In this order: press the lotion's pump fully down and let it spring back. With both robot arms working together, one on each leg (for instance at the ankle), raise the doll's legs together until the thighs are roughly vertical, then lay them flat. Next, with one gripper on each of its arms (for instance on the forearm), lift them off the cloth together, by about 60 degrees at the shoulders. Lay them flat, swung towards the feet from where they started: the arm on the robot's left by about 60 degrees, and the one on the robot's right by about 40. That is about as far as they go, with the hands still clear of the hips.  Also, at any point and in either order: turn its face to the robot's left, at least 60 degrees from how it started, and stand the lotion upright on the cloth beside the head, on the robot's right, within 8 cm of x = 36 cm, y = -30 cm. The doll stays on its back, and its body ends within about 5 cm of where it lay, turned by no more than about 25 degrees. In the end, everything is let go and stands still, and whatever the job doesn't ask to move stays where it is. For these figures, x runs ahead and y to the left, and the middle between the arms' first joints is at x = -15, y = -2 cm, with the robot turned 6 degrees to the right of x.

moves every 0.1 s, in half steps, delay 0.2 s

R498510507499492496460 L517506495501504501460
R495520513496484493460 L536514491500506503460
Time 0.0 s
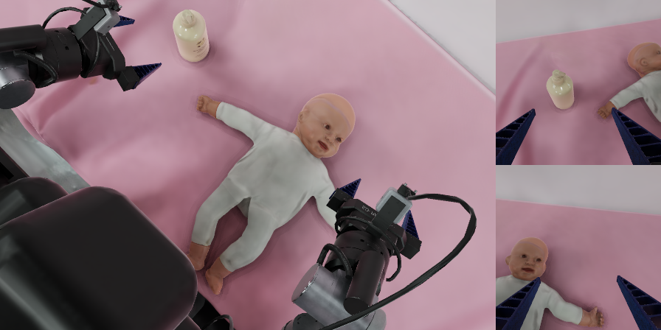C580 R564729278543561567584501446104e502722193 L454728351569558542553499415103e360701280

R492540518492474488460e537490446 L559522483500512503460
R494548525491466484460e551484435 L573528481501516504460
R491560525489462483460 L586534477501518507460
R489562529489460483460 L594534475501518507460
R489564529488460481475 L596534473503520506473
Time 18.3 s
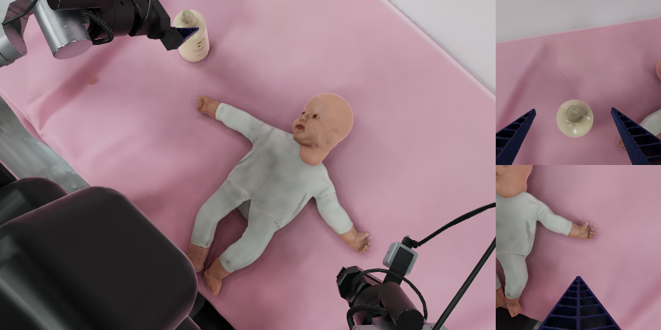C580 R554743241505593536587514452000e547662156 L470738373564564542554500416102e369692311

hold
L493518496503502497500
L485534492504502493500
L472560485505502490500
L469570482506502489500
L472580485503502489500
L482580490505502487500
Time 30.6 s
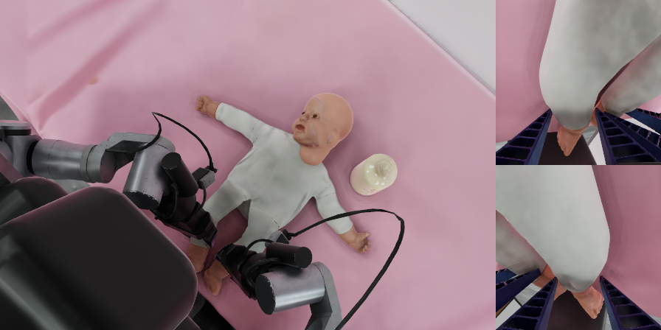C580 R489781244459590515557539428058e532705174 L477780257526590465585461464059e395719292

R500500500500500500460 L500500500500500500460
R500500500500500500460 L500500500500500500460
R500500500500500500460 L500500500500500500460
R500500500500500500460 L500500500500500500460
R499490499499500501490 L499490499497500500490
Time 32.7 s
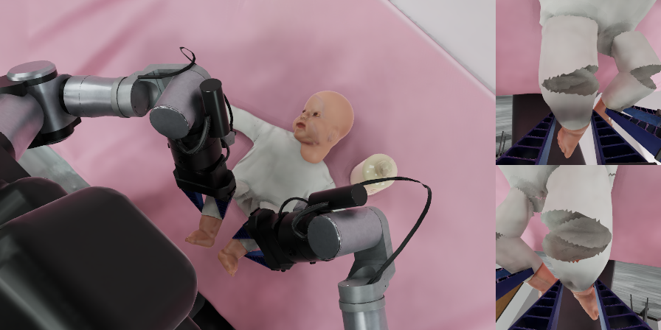C580 R498753255444583500552535422041e545697195 L485753270515583446590466472045e413708314

R504500502 L504500504
R504500502 L503500506
L501500504
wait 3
R496506493 L495504494503500500490
R488510484503500497490 L488508484504500499490
R478518471506500495490 L477518470506500497490
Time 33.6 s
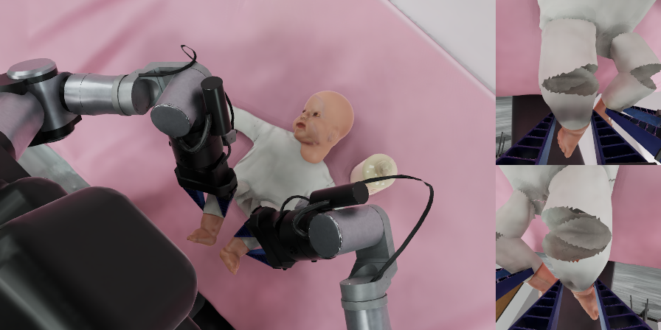C580 R498753256445583500552535422041e545696194 L486753271515583447590466472045e413708315

R471524464506498495490 L473524462507500496490e468502498
R470532462506498495490 L470532459507502496490e466504493
R470536465507498493490 L470538462509502495490
R471540469507500493490 L473544465507500496490
R475544474509500495490 L474548470507500496490
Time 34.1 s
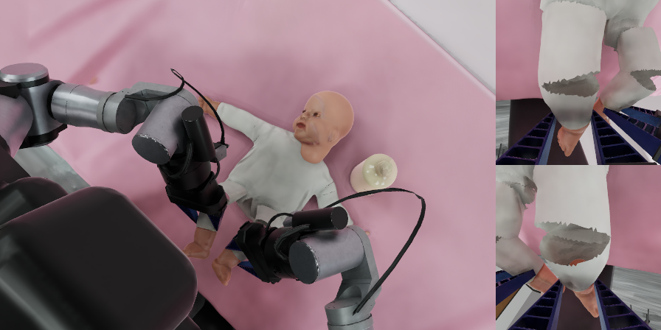C580 R493759250450586505554536424041e543698186 L481758263520586453588463470045e407709313

R479548478509498495490 L480554475509502497490
R484550483509498495490 L482556481509502497490
R488548490509500495490 L489554486507500496490
R489546494507500496490 L493552490507500496490
R492538497504500496490 L495542494506500497490
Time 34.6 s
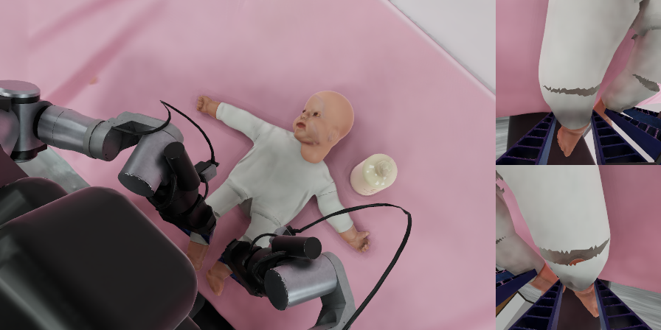C580 R490772245456589512557538427041e538701177 L477771258524589460586462466044e400713307

R494530500 L496534496503500497490
R493520501503500500490 L497522497
R493514501 L497516497500500500490
R492504500 L497508494e498506489
R493502498 L496504493
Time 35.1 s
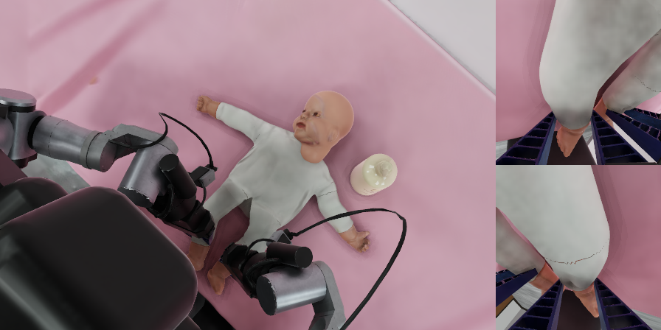C580 R490780245459590516558539428041e535703175 L477780258527590465585461465044e397714304

R493502498 L497500491
R493502498 L497500491
R493502498 L496500493
R493502498 L496500493
R493502498 L496500493
R493502498 L496500493
R493502498501498501520 L496500493499500501514
R493502498501498501520 L497500494499500501514
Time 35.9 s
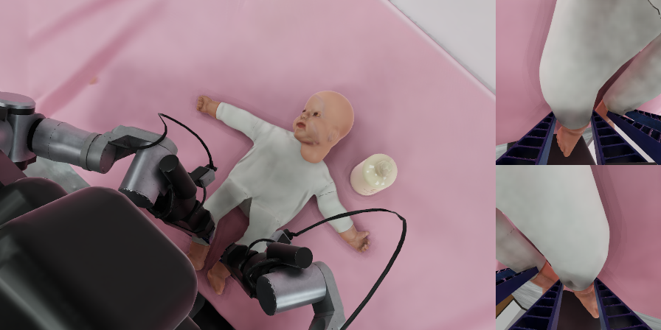C580 R490780245459590516558539428041e535703175 L477781258527590465585460465044e396714303

R493500498499500501517 L497500494499502501513
R492498500
R493498501
R496498501
hold
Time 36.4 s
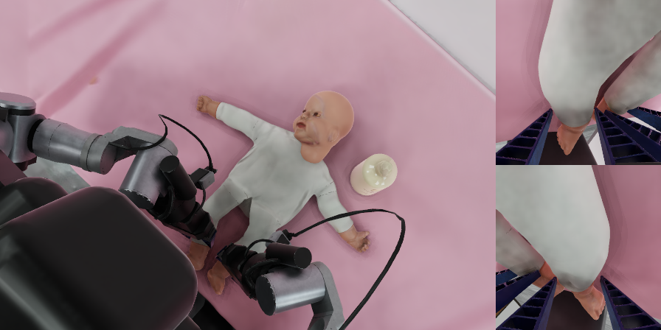C580 R489781244459590515558539428060e535703174 L477781257526589464585461464058e396714303

R511478500500504503500 L500480508499494501500
R525460501500510503500 L497462514497490503500
R559448505497526503500 L496440531496482504500
R575444501496536507500 L494426544493476504500
R591464500494546508500 L498432568491468505500
R591482500495550510500 L499448583488460508500
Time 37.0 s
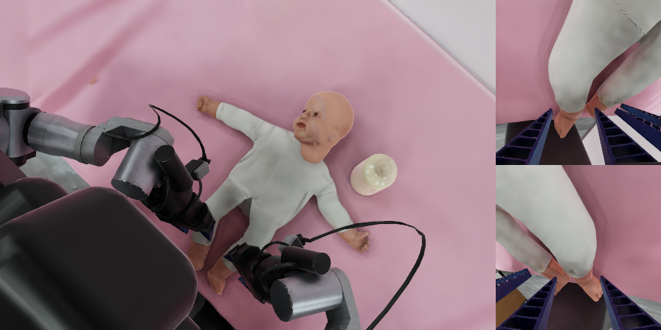C580 R496773244458589519547539421060e538698171 L476772261527589464589463475058e395713305

R594496494493554510500 L504474598487458510500e473484509
R595498493491554511500 L505494602487458510500e479490504
R592498493491552511500e487490471 L503506605488456511500
R594500494493554510500e485496476 L503508605488456511500
R589498498494554511500 L505508605487456510500
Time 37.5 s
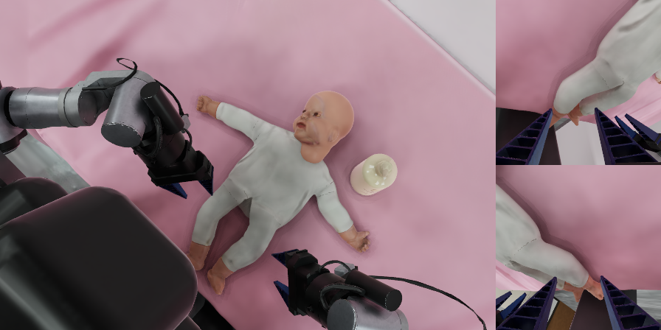C580 R518768244460586533503537407060e539690161 L477763283533587464594469512058e389708309

R589498501493552510500 L507508606487456510500
R587498514493552510500 L505508608488456511500
R581496525493552513500 L505508605488458511500
R578494542494552511500 L505506605487458510500
R576494552494552511500 L504506606486456511500
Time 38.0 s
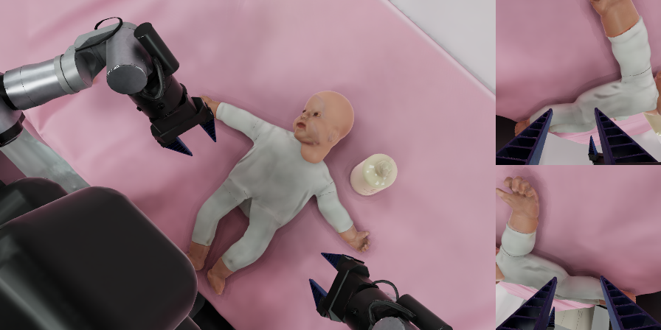C580 R540768245470585543457528414060e537689158 L478765310538587468584482550058e390706312

R564494547494546508500 L504506592487462510500
R555494541496538507500 L505504578490468507500
R537496531497526506500e501516521 L504502554493476504500
R528500521497518503500e498516516 L503502538496484504500
R515498510499510501500 L504500519497492503500
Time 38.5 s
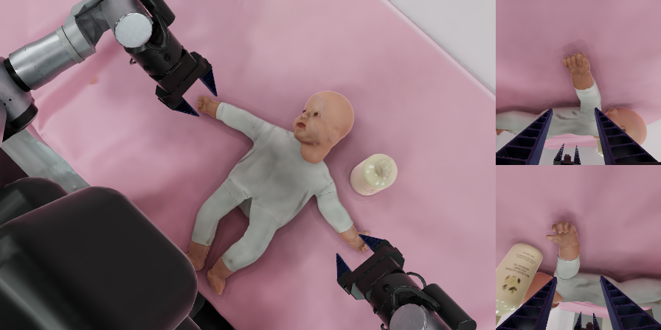C580 R556766256481585549424519438060e540692164 L479766332541587472564494577058e395704317

R507498504 L501498507
hold
Le503508494
R498512507 L507514496
R497524514 L513526490
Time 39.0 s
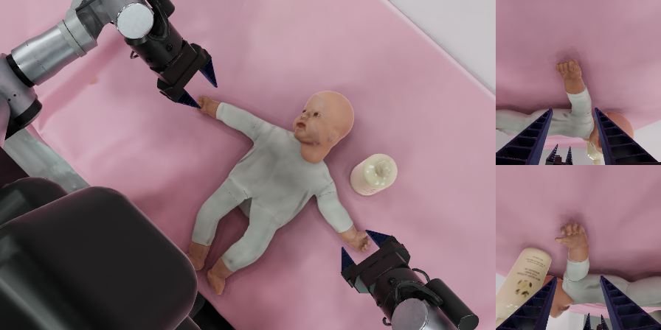C580 R558766258483585549420517442060e540694167 L480766336541587473560497580058e397703318

R491540522 L519540488e514510495
R492548527501502499500 L523548487
R491546525 L522548485
R492540521 L520540486
R494528517 L516530491
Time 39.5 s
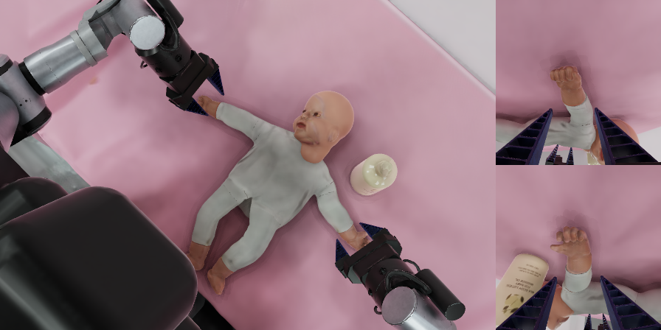C580 R556774263484585550420518443060e538698171 L484775333542587472560497580058e401706316

R495522513 L512524492
R500516508 L507516496
R500512506 L506510497
R500506503 L504504499
hold
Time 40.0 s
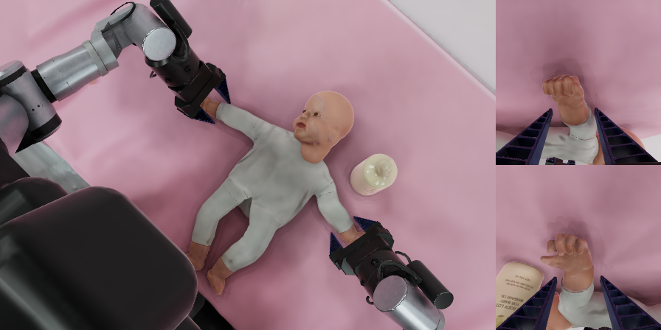C580 R555781266484585550420518443060e537701175 L487781331541587472560497580058e404708314

hold
hold
R501502501500500500460 L501500501501500499460
R501500501500500500460 L501500501501500499460
R500500500500500500460 L500500500500500500460
R500500500500500500462 L500500500500500500460
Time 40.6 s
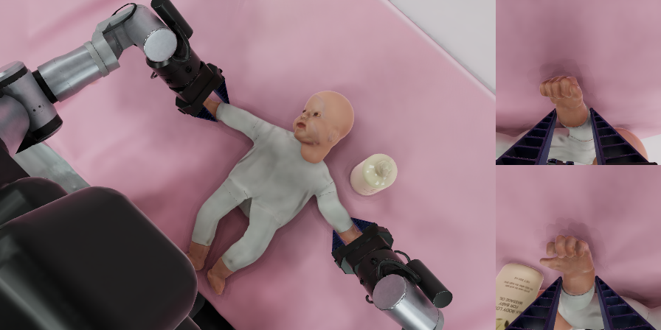C580 R555781267484585550420518443043e537702176 L487782331542587473560496580043e405708314

R500500500500500500462 L500500500500500500460
R500500500500500500462 L500500500500500500460
R500492500494500497490 L499490501503500506490
R501484499487500493490 L497482500507500513490
R499466501478498485490 L499466501515502522490
R498458504471498481490 L499456501519502529490
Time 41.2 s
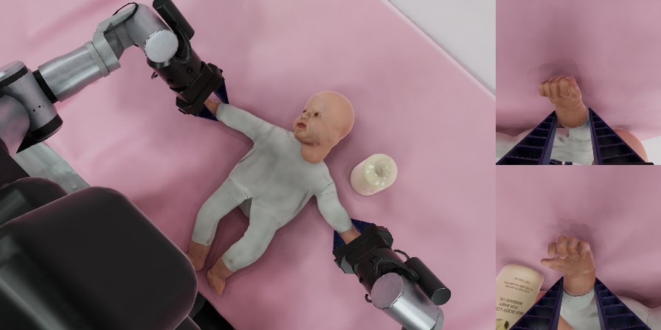C580 R555781266485587547420517443040e538701177 L487781331539588474559497580040e406708315

R494450511467496476490 L504448499522502535490
R492448515464498476490 L507446496524502538490
R488448522464498476490 L514444492524504538490
R486452526464496476490 L520446489523504539490
R486458529465496478490 L524452488520502536490
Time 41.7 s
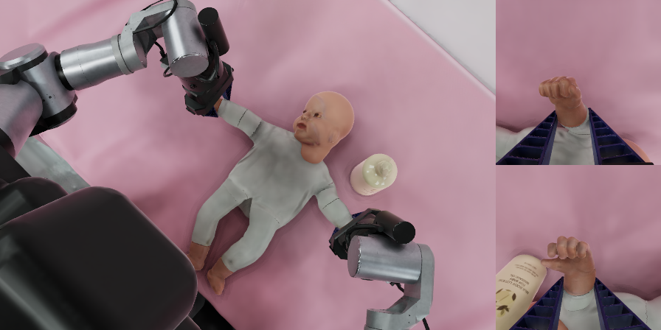C580 R554770268502598519422513439039e544696187 L488769331511599490559501581040e416702320

R485464531468498481490 L526458487520502533490e597446507
R486474526476500484490 L522472488515500524490e575448506
R489482521483498488490 L519480491511502517490
R497494508492500494490e503478533 L509492495505500509490
Re508482512 L504496499
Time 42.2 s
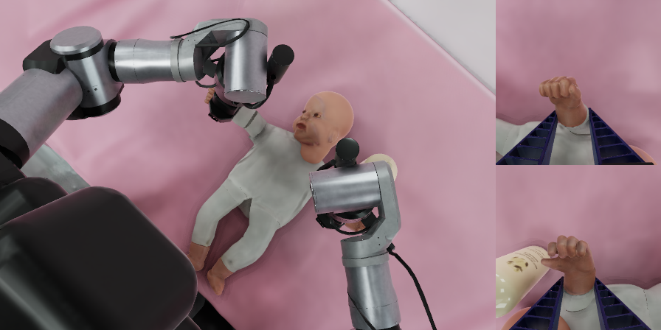C580 R551761273519598492424509435039e546692211 L493759328483598507559505581040e437692322

hold
hold
hold
R497504494503508503490 L492506494499488496490
R496508487508516506490 L483510488496476490490
R492514480517524509490 L477518478492462483490
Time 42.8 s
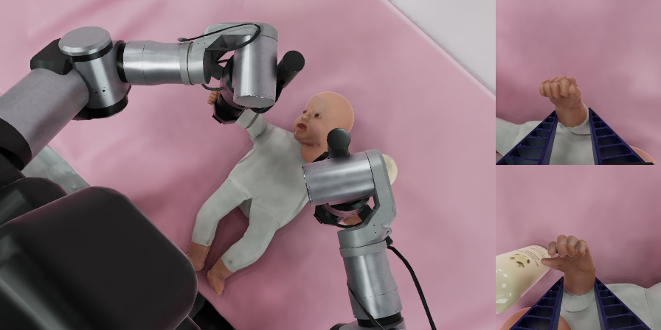C580 R550761274520597490424509436039e546690213 L493759327481598508557505582040e439692321

R488518476522530509490e515502428 L471524469492452477490e413522519
R484522474525534509490e512504417 L473528462494448473490e399522515
R482524473527534508490 L474530458495448472490
R478526474527532508490 L482532454498450469490
R477526475528530506490 L486532453501452469490
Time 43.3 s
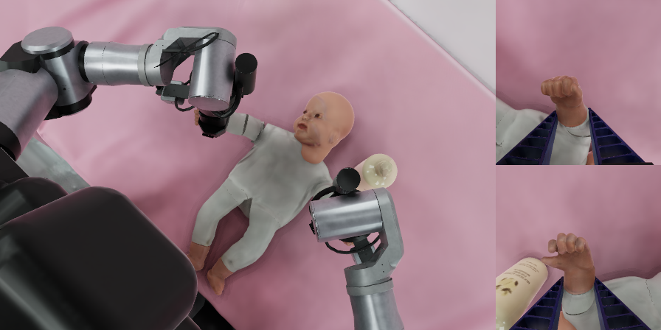C580 R548765269512599503409512460039e547692198 L487764320498600498520503598040e421698323

R477528481528528504490 L494532453502458470490e421536459
R474530484528526504490 L500532456504460472490e432536451
R475530488528522501490 L503534462508466473490
R476530489528520501490 L505536462509470472490
R479528492525514501490 L507532469509476475490
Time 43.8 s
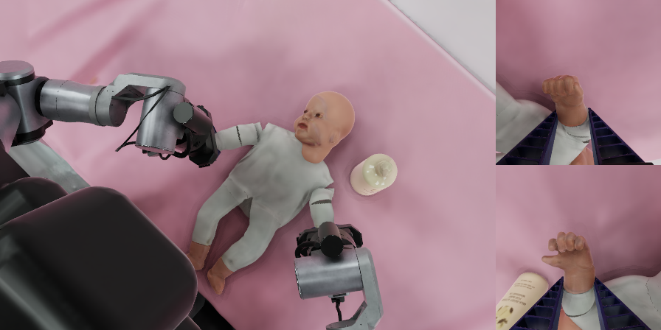C580 R543773264512596526402516489039e540698177 L485773310524597506478500598040e401708313

R482528495523512501490e442524450 L508530473508482479490
R484522498517508501490e450520465 L505524482508490485490
R487518498514504500490 L503520486505494487490
R490512498511502500490 L503514489503498492490
R492510500507500502490 L502510490502500496490
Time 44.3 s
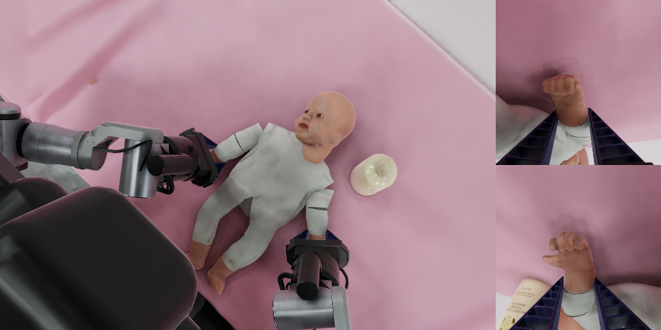C580 R540779263518589543402518504039e529703165 L487780306540590520461497592040e391715299

R493506501 L500506492
R493502501 L500502492e496504487
R494502500 L502502493e498504489
R494502500 L502502493
R494502500 L502500493
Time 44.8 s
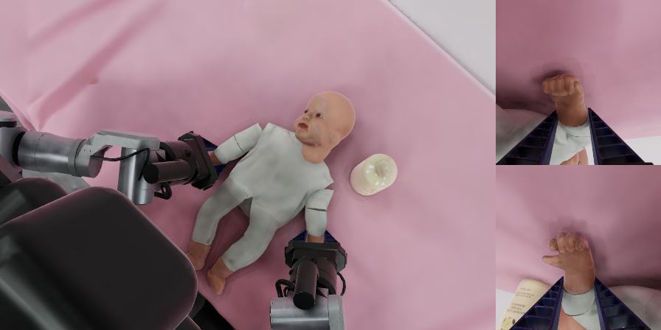C580 R540781263518587547402518505039e526704162 L487781306542588522460497591040e389716296

R494502500 L502500493
R494502500 L502500493
R494502500 L500500494
R494502500500500500522 L500500494499500499514
R494502500499500501522 L500500494499500499513
R494502500500500503519 L500500497500500500511
L498500507
L498500507
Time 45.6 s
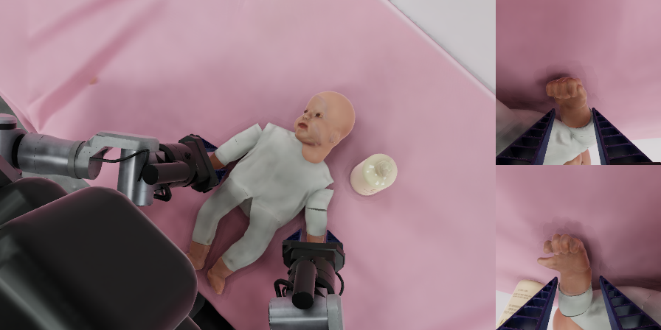C580 R539781263517587546402517505059e526704162 L487782304543588520460498592051e389716295

L498500504
hold
R502486496 L496480504
R503472494 L491460503
R502450496 L490430507499504499500
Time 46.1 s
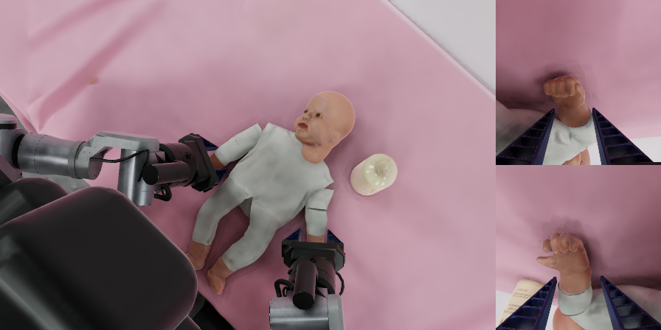C580 R539781263517587546402517505060e526703162 L487781304542588521460497592051e389716295

R502438493 L484412509499506499500
R509430489501496499500 L482416536503522497500e468464544
R515428486501492499500e523458475 L479432550503538497500e454438565
R530434480501486499500e531440471 L474446569503542497500
R539440474500482500500 L477452569501544499500
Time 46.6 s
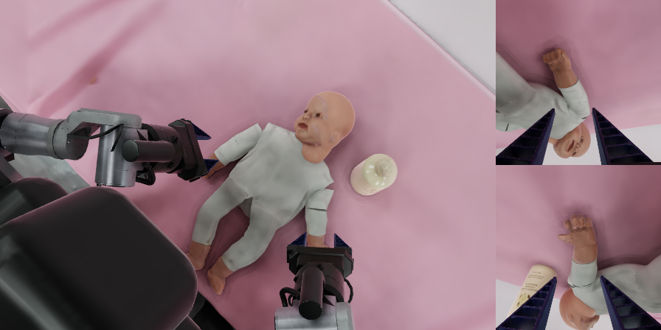C580 R541768260517587546402517503060e531695158 L482764308545588514472499596051e384709303

R549446470501480499500 L475458573503542500500
R550446472501478499500 L474458574504542499500e476408553
R549458470499484499500 L477466566503536500500e486428535
R545464477501486499500e516430491 L480472557503530500500
R529476484501490499500e507454493 L487478542501522499500
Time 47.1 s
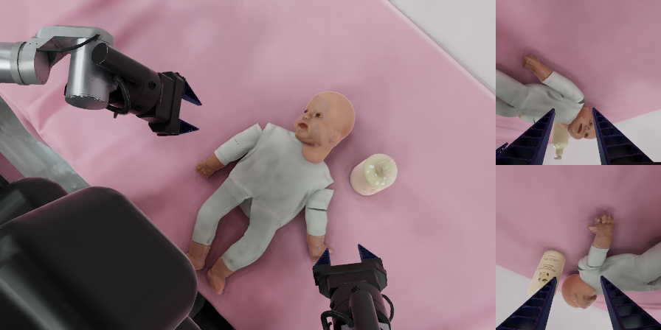C580 R551753253508587549402517486060e541674152 L476753323547588495513498599051e374686321

R524482488500494500500 L491486531501514499500
R509490495 L495494515
R508496500 L500498508
hold
hold
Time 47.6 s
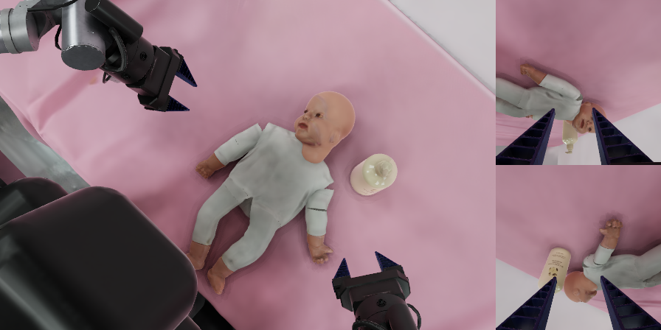C580 R557749249504587549404517479060e543663151 L473749330547588489528497596051e374678324

hold
hold
hold
hold
hold
